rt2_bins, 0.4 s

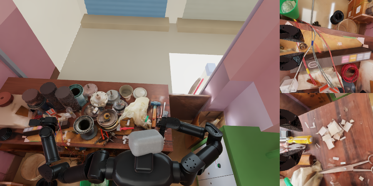R 403 -168 63, 25 -5 -97, 20 98 0, 45. L 305 728 149, 7 33 -94, 99 11 12, 25. Camera -93 25 1377, 54 1 -84, 4 -100 2

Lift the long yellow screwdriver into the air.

0 128 128 128 128 128 128 128 132 57 160 154 109 21 255
